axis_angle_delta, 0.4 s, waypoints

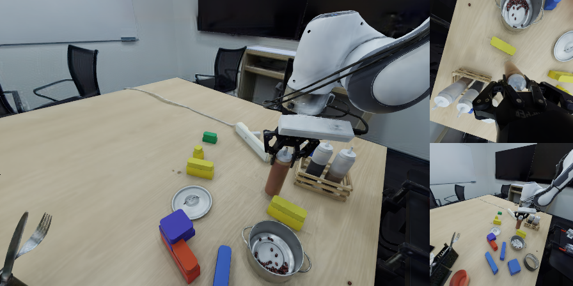R 505 143 138, 1 0 -100, 83 56 0, 49. Camera 392 569 469, 54 -62 -57, -73 -68 5

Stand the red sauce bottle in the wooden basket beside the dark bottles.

position: -1.4 -2.9 14.2; rotation: 0.03 0.02 -1.00 7.7; gripper: 1.0
